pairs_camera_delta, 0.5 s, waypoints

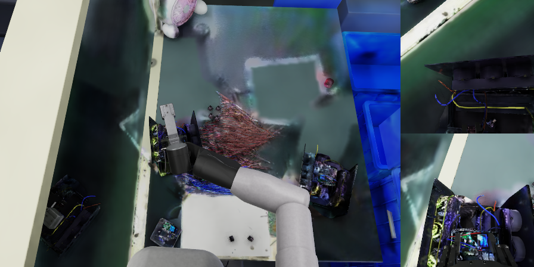R -95 19 1186, -14 -18 97, 98 -19 10, 44. L -458 236 1098, 29 40 87, -56 81 -18, 13. Camera 1195, 2 -40 -92

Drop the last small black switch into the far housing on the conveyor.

R: position x=+0 y=+5 z=+8 rotation rx=+0.0 ry=+0.0 rz=+0.0 grip=-44 | L: position x=-1 y=+8 z=+16 rotation rx=-0.1 ry=-0.1 rz=-0.1 grip=-13
